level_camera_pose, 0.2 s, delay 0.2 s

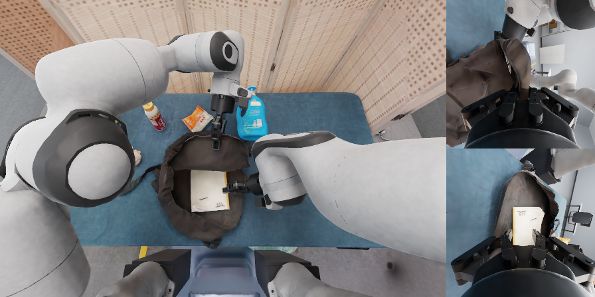R 24 700 132, -71 71 -5, -70 -71 -6, 48. L -27 549 251, -16 53 -83, -16 -85 -51, 7. Camera 767, -1 92 40, 100 1 0
R506675283429571495430429494048 L493637313484553417484415449007

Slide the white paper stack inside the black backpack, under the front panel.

R518662284429570494430429495048 L494638310484559421485419443000
